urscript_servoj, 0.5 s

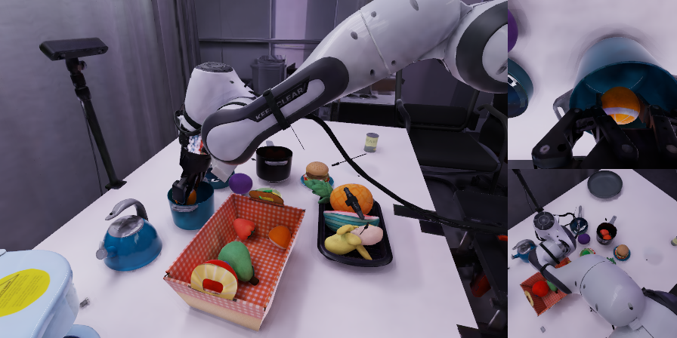R joints -3 71 3 -53 -4 142 1, 852 -22 57, 30 0 -95, 1 100 0, 47. Camera 505 507 494, 26 -83 -50, -95 -30 -1
servoj([-0.0595, 1.2309, 0.0560, -0.9313, -0.0670, 2.4792, 0.0088])
rq_move(119)

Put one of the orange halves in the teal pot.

servoj([-0.0595, 1.2442, 0.0560, -0.9084, -0.0670, 2.4762, 0.0050])
rq_move(235)
